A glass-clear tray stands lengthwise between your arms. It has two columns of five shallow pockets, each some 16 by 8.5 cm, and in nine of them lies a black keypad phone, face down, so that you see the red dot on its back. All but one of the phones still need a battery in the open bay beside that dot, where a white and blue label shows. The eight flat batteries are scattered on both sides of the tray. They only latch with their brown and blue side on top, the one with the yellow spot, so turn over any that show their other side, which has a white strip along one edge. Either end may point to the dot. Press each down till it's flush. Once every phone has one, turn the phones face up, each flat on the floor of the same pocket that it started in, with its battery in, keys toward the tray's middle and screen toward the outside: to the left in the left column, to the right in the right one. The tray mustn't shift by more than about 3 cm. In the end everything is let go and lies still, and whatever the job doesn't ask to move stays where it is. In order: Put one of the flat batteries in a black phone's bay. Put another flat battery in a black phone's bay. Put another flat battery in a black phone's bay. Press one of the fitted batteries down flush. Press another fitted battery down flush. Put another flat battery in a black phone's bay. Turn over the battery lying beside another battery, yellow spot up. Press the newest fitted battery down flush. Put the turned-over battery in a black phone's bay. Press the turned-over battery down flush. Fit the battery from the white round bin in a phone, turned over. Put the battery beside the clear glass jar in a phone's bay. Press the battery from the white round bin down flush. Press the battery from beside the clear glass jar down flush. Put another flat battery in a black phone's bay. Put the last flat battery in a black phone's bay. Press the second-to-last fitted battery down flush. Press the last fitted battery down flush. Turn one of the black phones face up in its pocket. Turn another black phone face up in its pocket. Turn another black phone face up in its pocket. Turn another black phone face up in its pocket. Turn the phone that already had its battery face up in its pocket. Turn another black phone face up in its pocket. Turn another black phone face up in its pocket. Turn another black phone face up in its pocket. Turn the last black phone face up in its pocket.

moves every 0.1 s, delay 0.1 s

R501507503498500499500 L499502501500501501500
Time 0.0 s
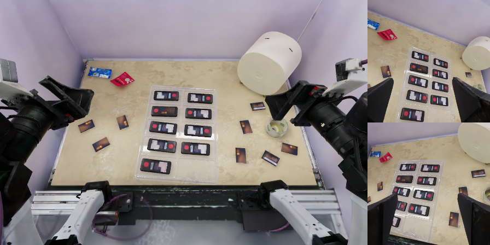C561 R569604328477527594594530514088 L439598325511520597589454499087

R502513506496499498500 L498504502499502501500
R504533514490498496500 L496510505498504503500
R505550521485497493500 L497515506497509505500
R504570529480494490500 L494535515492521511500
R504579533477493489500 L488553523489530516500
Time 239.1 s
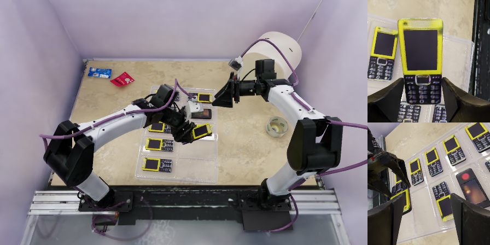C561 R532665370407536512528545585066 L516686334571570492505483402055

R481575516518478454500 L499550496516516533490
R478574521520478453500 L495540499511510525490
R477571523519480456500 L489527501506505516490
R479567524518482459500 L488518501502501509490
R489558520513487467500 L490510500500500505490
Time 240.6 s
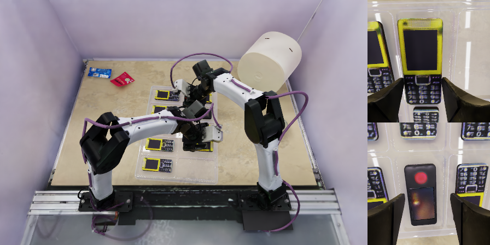C561 R514699383452587510510494599066 L517703333546589496491501400055

R504517495496499499500 L496502496
R504516495496499499500 L497501497
R503511497497499499500 L497501497
R500504498 L498500498
R499499499 L499500498
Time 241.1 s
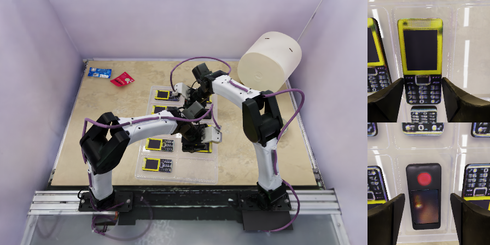C561 R515704381453588507508497600066 L516703333545589496491500400055

R499497499
R499497499
R499497499
R499497499
R499497499
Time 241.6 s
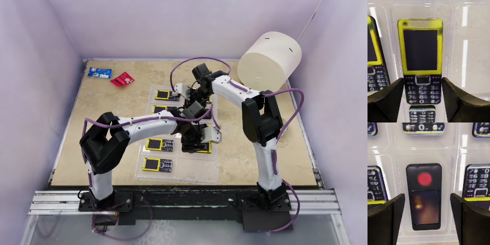C561 R515704381453588507508497600066 L516703333544589495492498400055

R499497499
R499497499
R500497500
R500498500
R500497500
R500497501
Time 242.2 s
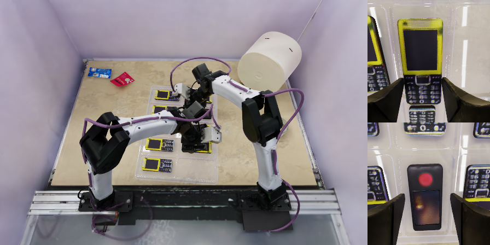C561 R515704381453588506508497600066 L516703332544589495492498400055

R500497501
R500497501
R499497501
R499497502
R499502502499499500500 L501503501500501499490
R498507502498498500500 L501506501
R498508501498498500500 L501510501
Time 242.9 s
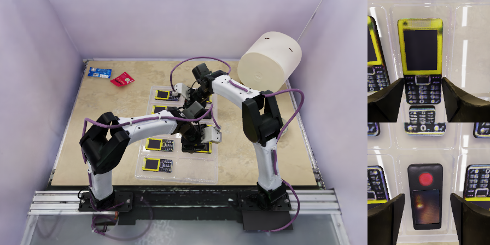C561 R515702381452588506508497600066 L516703332545589494491498400055

R500513499497498499500 L502514501
R503515496496499498500 L502516503
R502513497497499498500 L503517503
R502511498 L504514504
R502510499 L504511504502502498490
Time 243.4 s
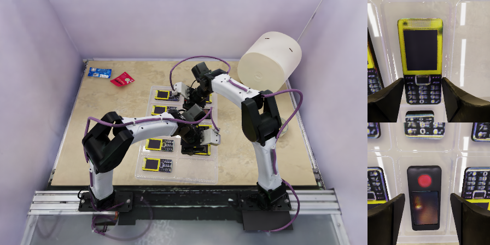C561 R514703381452588505506498600066 L516708331544590493491497400055

R502515498497500498500 L504507505502502498490
R502518497496500498500 L504504504502501498490
R502516497497500498500 L503504503
R502511498 L502504503
R501505499 L501504503
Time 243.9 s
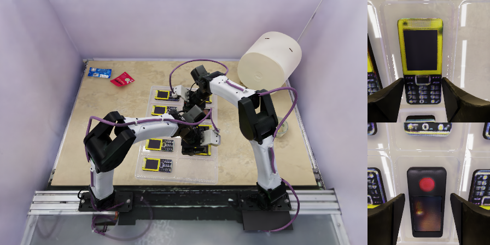C561 R515709380454589501506502600066 L516709332545589494491498400055

R501502500 L501503503
R501502500 L501503502
R501502500 L500503502
R501502500 L499502501
R501502500 L499502501
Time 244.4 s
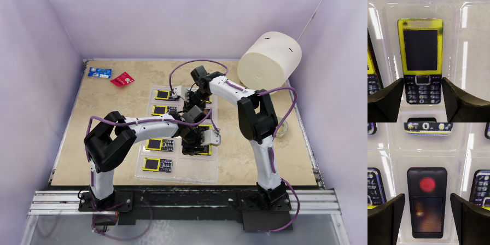C561 R515709380454589501506502600066 L517710332546589495491499400055

R501502500 L498503500500501500514
R501502500 L499503500500501501511
R501503499499500500476 L499495500499500501509
R501503499499500500476 L499485500
R501495499499500500482 L500468500
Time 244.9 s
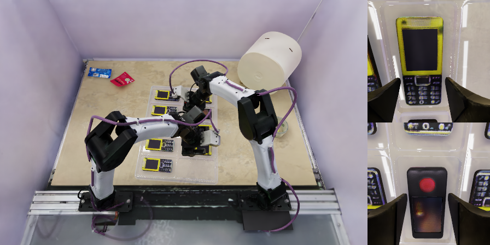C561 R515709380454589501506502600055 L517711332545589494490498401066

R501487499499500500488 L501454500
R501472499499500500488 L502444503499497496500
R501458500499500500488 L500439505497495493500
R500448501498503503490 L496444508491487487500
R501446500496505505490 L495450513485481481500
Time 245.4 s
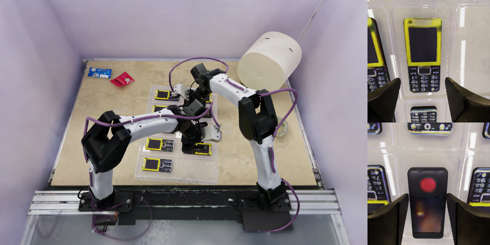C561 R514703381454589501506502600055 L516700334547588492493495400065

R504453494488512512490 L494455516478473475500
R506458491481518518490 L495458516474469470500
R505460489474526526490 L498459515471467466522
R503456490470530531490 L503456516471467464522
R498453488468533536490 L507452519472467462516
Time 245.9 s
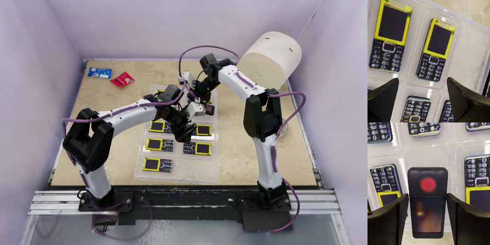C561 R519695381439579494525526593055 L510693343573568494527463411086

R494448490469533538490 L508449522473466461500
R490444493471533540490 L507447524473466460500
R488440499473533541490 L506445528474466459500
R488442503476530539490 L505443532476466459500
R489443506479528537490 L503442534477465459500
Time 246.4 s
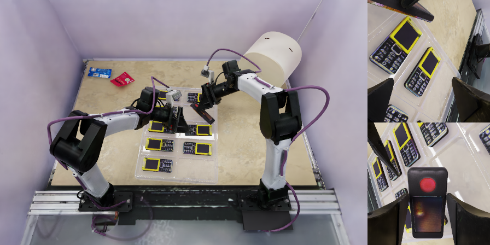C561 R522690376412547505542575552055 L508686351592535517538420454086

R490444510482525535490 L501443535477464459500
R493445510485523533490 L498447537476463460500
R495444511486523532490 L497455538477464463500
R498443511486524532490 L496459537478465465500
R500442510486525532490 L500462531485471472500
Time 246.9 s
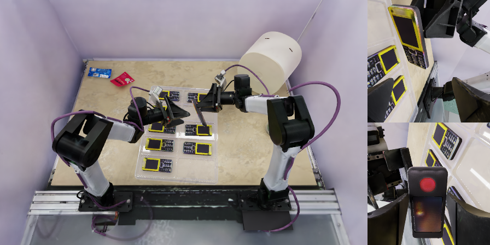C561 R522687375406525523529594517055 L507678360589513544519402491086

R502442511486526532490 L504466525489477477500
R502445514491523527490 L510472517495485484500
R502449515496519522490 L511479512498490489500
R501456514502513515490 L509484510500493493500
R501465511504509510490 L508484510502494494500
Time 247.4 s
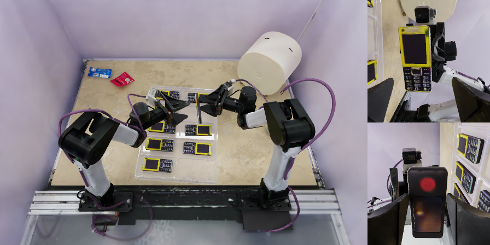C561 R523679375409508541505600493055 L509675364582507557505400505086

R501472509505507507490 L506482509503495495500
R501476507505506505490 L505481509503496495500
R501479506505505504490 L505480508504496495500
R500480506505504503490 L505480508504497495500
R500481505505503502490 L505480508504497495500
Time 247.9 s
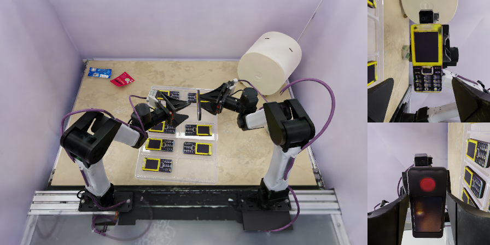C561 R523676377411504545501600493055 L510675365580507559504400506086

R500483503505502502490 L504482507504498496500
R499487502504501501490 L502486505503498497500
R499493501 L501492503
L500496500
L500497499
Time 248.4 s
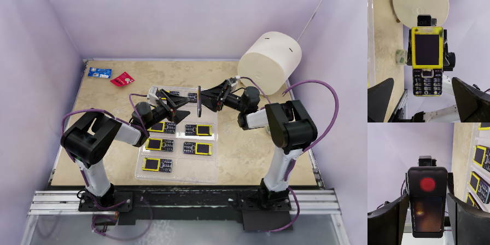C561 R523672378412501547499600498055 L511671367579502561501400503086

L500498499
L500498499
L500498499
L500498499
L500498499
L500498499
L500498499
L500498499
L500498499
hold
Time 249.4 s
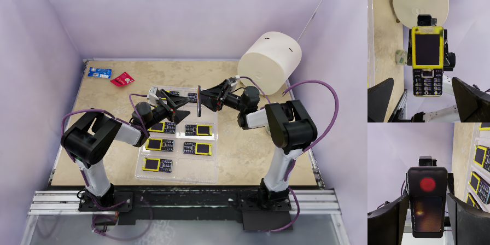C561 R523672378412501547500600497055 L511671367579502561501400503086

hold
hold
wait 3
L505500499499497500500
L510498497499494499500
L515497498499494499500
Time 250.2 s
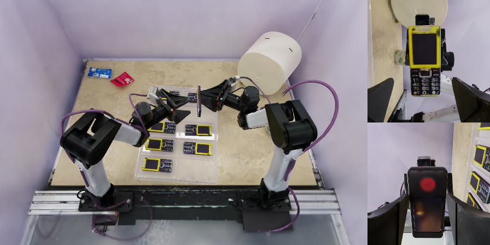C561 R523672378412501547500600497055 L512670366579501562500400502086

L515498500499493499500
L512501505499494500500
L512501509499494500500
L510503509498496501500
L508508508497497502500
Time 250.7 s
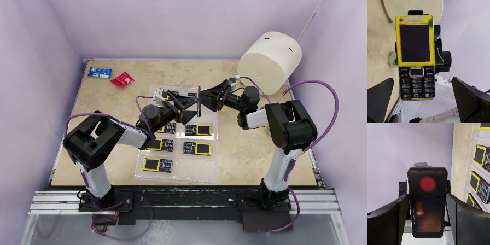C561 R523672378412501547500600497055 L519666364576498564497400500086

L504514507496497503500
L503515506496498502500
L502515505497498502500
L502515505497498502500
L502515505497499502500
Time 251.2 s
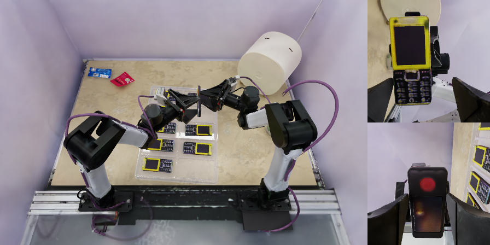C561 R523672378412501547500600497055 L519666365576498565497400500086

L502514505497499502500
L501513504497499502500
L500509502
L499504501
L500503500
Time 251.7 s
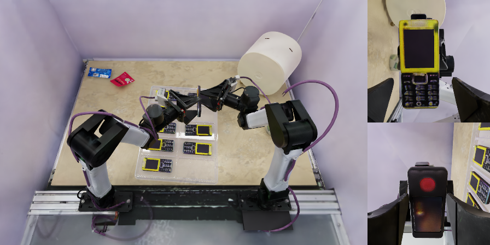C561 R523672378412501547500600497055 L520668366575501566499400502086

L500503500
L500503500
L500502500
hold
hold
hold
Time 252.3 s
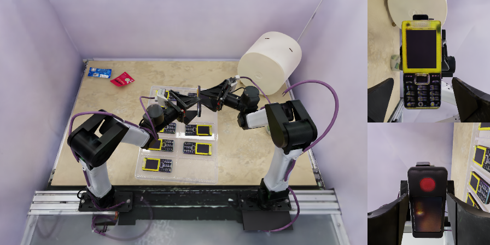C561 R523672378412501547500600497055 L520669366575502566499400503086

hold
hold
R500502500 L500500499500500500460
R500502500 L500501500500500500460
R500503500 L500502499500500500466
R500504500 L500502499500500500487
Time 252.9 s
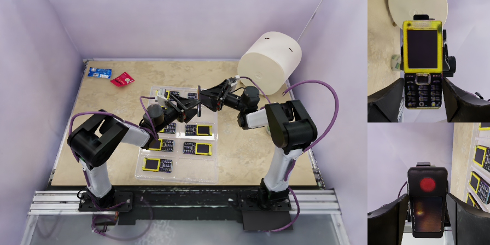C561 R523672378412501547500600497055 L520669366575502566500400503055

R500505500 L500503500500500500487
R500505500 L500503500500500500487
R500506500500500500528 L500504500
R500506500500500500528 L500504499
R505505500501500500524 L496503499
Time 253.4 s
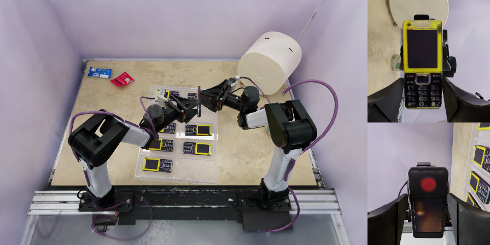C561 R523672378412501547499600498080 L520671366575504566500400505055

R509507500 L493498499
R518507500 L486495499502500498490
R525508499 L482495497503501498490
R530509498498500498500 L479496498505503501490
R531509496499499495500 L479495499507505503490
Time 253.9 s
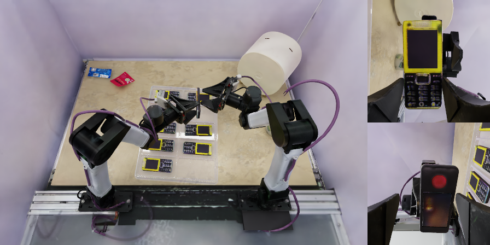C561 R528671379412499547499600500082 L517674367574506566502400507055

R526510489500496490500 L488492500516513508490
R521508483501493485500 L497494498522520514490
R520506479503490480500 L504497500529529521490
R520507477504489477500 L509501503534534526490
R521510478503488476500 L510510502536537530490
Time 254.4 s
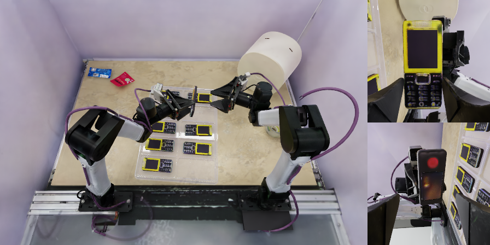C561 R535671376410511543516598507082 L515673371585506552516402485055

R522516475501488475500 L508521499535539533490
R525521470500487473500 L507528496533539534490
R527522465500487471500 L504531496532539534490
R534522458502484464500 L501534495530538533490
R539522453504483457500 L498536494529537532490
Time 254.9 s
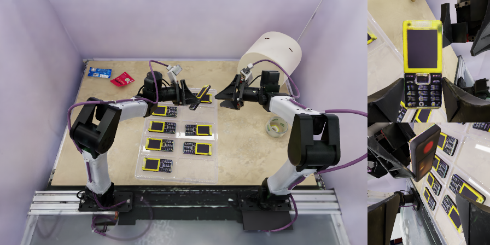C561 R543672372413537533545587521082 L521677376594526521533429438055

R545523448506480451500 L496539492528538532490
R550525444506479448500 L495540491527538533490
R552526442506478446500 L497539489527540534490
R554526444507478445500 L497539488528540535490
R550523449506479448500 L494539488526537534490
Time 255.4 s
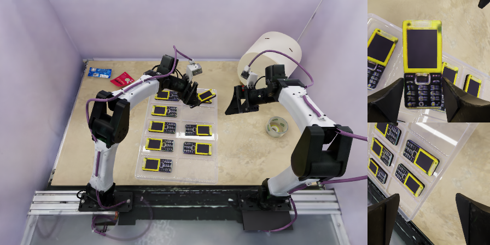C561 R557677359441576527578543546082 L523686381583556501521471407055

R548523453505481452500 L489539489524534532490
R542523462501487462500 L485536491517526525490
R535521470499491470500 L485531493512520519490
R525516479497495481500 L487524494507513512490
R517512483496498488500 L491518496504508507490
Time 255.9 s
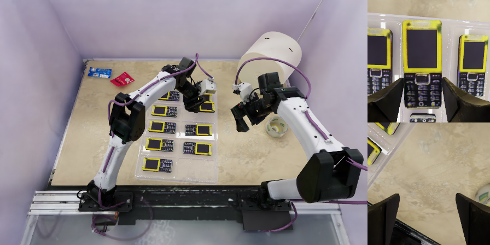C561 R568681349473592529578503562082 L521699380562578494497496400055

R511508486495499493500 L495511497502505503490
R507507486495500496500 L498509495500504501490
R505507486495500497500 L499508494499504500490
R504507486494500498500 L499508493498503500490
R503506487495500498500 L499508493498503500490
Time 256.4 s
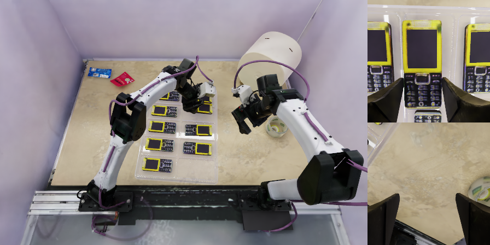C561 R570682348478593528578500563082 L520700381560580496494499400055

R502504490496500499500 L499508493498503500490
R501503494 L499508493498503500490
R501501497 L499507493498502500490
L501504495
L502500497
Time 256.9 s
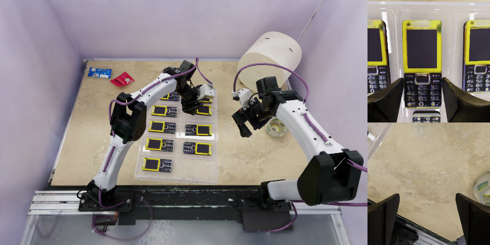C561 R570683346479595524578501563082 L519703379559581494493497400055

L503497499
L503497499
L503497499
L503497499
L502497499
L501497500
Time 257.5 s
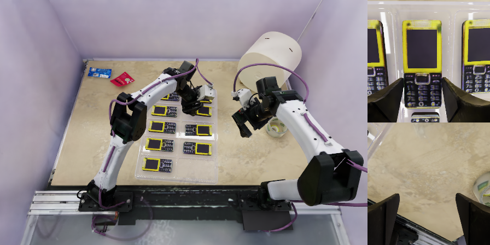C561 R570683346479595524577501563082 L520703379559580493492497400055

L501498500
L500498501
L500498501
L500498501
L500498501
L500498501
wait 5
L501501500
L501504500
L501508500
L501511500
L500516498
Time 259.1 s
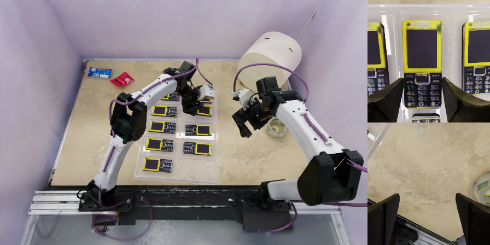C561 R570683346479595524577501563082 L521703380561579494492499400055

L499521496
L498522495
L499520496
L499516497
L499515497
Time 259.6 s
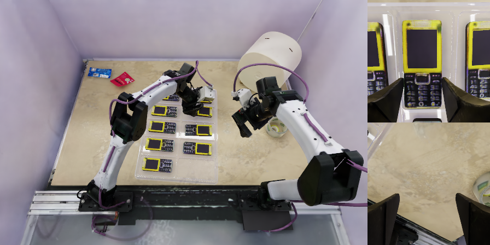C561 R570683346479595524577501563082 L521705380561579495492500400055

L498515495498500502490
L497515494498500502490
L497515494497500502490
L497514494497500502490
L498510496
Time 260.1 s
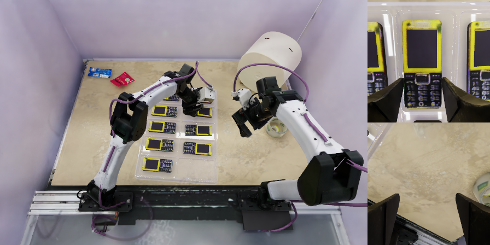C561 R570683346478595524577501563082 L521707380561579494492499400055

L499508497
L499506498499500501514
L499506498499500501511
L499498498499500501509
L498488498
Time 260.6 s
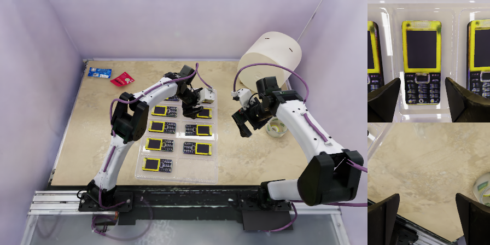C561 R570683346478595524577501563082 L521708379560579494492498400066

L498473499
L498458499
L494449499500498501500
L488449495500496502500
L467460483497490505500
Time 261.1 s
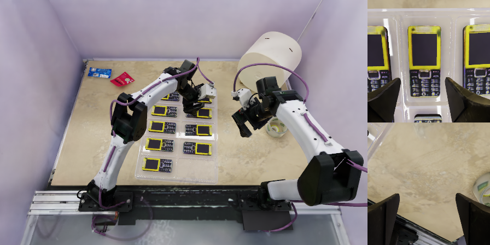C561 R570683346478595524577501563082 L521701379560580493492498400065

L451460477498483506500
L430457472499476507500
L421453478503470508500
L414457485506466508500
L411465486505464510500
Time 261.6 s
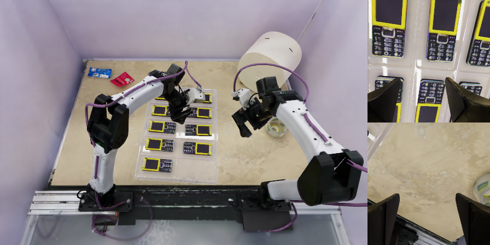C561 R570683346478595524577501563082 L499692363553585498514489402065

L410475481503464511500
L410479478502464512500
L409483475501464513500
L408484472500464513500
L413487472499467513500
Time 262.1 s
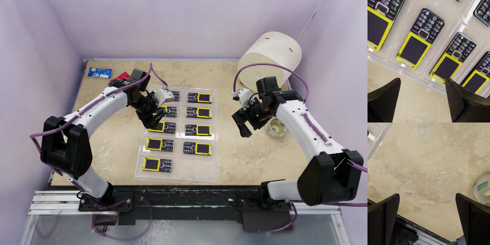C561 R570683346478595524577501563082 L468686353540590517553492415065

L418491470497470513500
L436494475497477511500
L452497478497483510500
L470497485497489508500
L481497490498493506500
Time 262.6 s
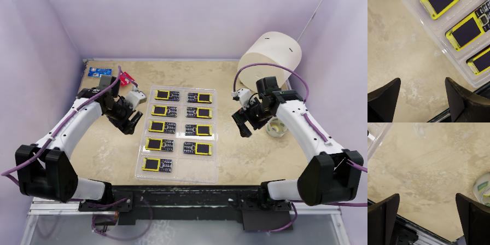C561 R570683346478595524577501563082 L447684346527593524573496432065

L486496493499495505500
L487496495500495505500
L487496495500495504500
L487496495500496504500
L489496495500496504500
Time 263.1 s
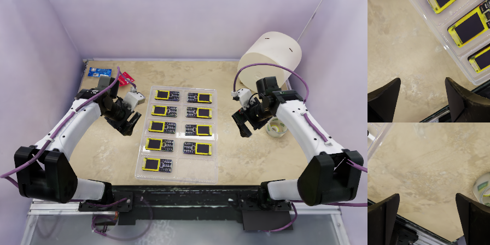C561 R570683346478595524577501563082 L446684346525594524575497434065

L493497496500498503500
L497499498
hold
hold
hold
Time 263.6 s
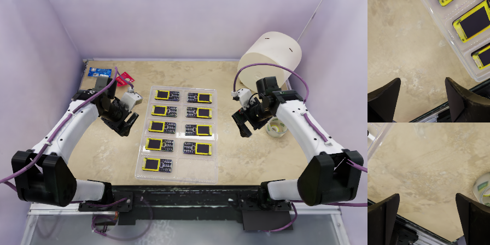C561 R570683346478595524577501563082 L444683345521595525576499436065

hold
hold
hold
hold
hold
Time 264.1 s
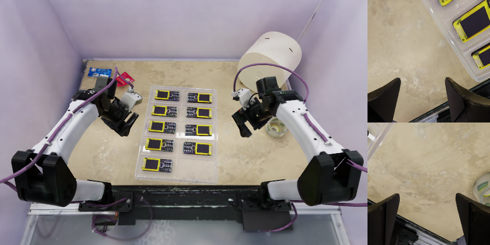C561 R570683346478595524577501563082 L444683345521595525576499436065

hold
hold
hold
hold
hold
